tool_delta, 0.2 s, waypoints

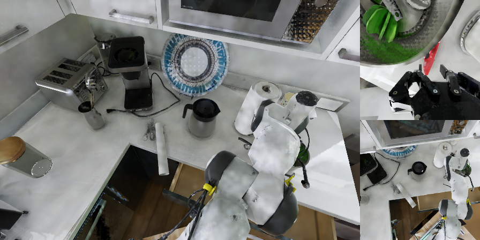R 555 758 506, 27 93 26, -71 1 71, 55. Camera 815, 0 81 59, 100 0 0

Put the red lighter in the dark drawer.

R512500531500498500500
